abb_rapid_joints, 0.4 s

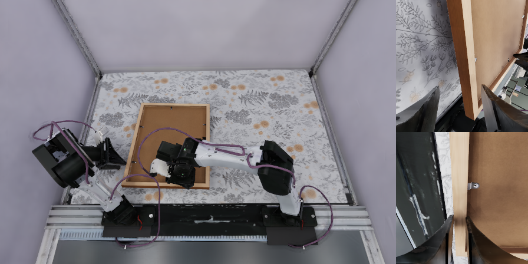R joints 70 116 94 -57 -12 -15, 103 82 88, -17 25 -95, 98 -2 -18, 15. L joints 43 103 58 -75 45 51, 193 353 73, 22 -76 -61, -1 -63 78, 54. Camera -158 19 959, 49 2 -87, 1 -100 -2
T_ROB_R: MoveAbsJ [70.0,115.5,94.2,-57.2,-12.5,-15.0], vmax, fine, tool0;
T_ROB_R: g_MoveTo 15.3;
T_ROB_L: MoveAbsJ [43.2,103.4,58.0,-75.0,44.8,51.0], vmax, fine, tool0;
T_ROB_L: g_MoveTo 54.1;

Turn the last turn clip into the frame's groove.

T_ROB_R: MoveAbsJ [70.1,115.1,94.1,-56.0,-12.3,-14.8], vmax, fine, tool0;
T_ROB_R: g_MoveTo 0.0;
T_ROB_L: MoveAbsJ [41.1,104.0,54.7,-71.6,48.7,49.0], vmax, fine, tool0;
T_ROB_L: g_MoveTo 55.2;
